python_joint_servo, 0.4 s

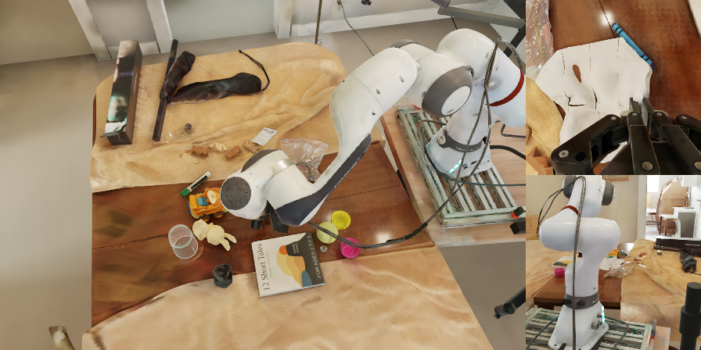R joints 10 53 13 -68 -25 100 49, 653 157 54, -23 -32 -92, 29 88 -38, 9. Camera 723 609 997, -7 -52 -85, -99 12 1
arm.servo_j([0.169, 0.934, 0.234, -1.189, -0.434, 1.743, 0.857])
arm.gripper.move(0.009)

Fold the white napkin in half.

arm.servo_j([0.162, 0.925, 0.243, -1.184, -0.418, 1.723, 0.834])
arm.gripper.move(0.000)
